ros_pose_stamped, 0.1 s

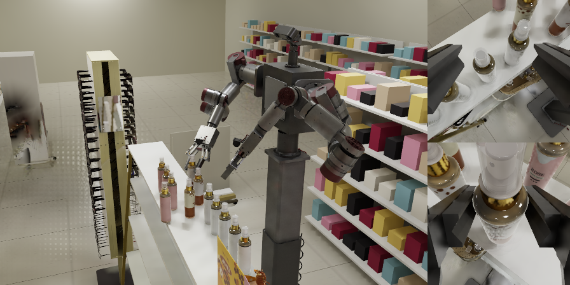R 467 105 130, 57 41 -71, 59 -81 0, 40. L 432 416 240, 46 -33 -83, -58 -81 0, 59. Camera 942 1675 848, -32 -88 -34, -94 34 0
right_pose: {position: {x: 0.4668, y: 0.1050, z: 0.1296}, orientation: {x: -0.880, y: -0.286, z: -0.361, w: 0.116}}
right_gripper: {position: 0.0400}
left_pose: {position: {x: 0.4319, y: 0.4158, z: 0.2398}, orientation: {x: 0.910, y: -0.291, z: 0.280, w: 0.092}}
left_gripper: {position: 0.0592}

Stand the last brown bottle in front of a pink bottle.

right_pose: {position: {x: 0.4674, y: 0.1054, z: 0.1252}, orientation: {x: -0.880, y: -0.284, z: -0.363, w: 0.118}}
right_gripper: {position: 0.0000}
left_pose: {position: {x: 0.4319, y: 0.4158, z: 0.2397}, orientation: {x: 0.910, y: -0.291, z: 0.280, w: 0.092}}
left_gripper: {position: 0.0601}
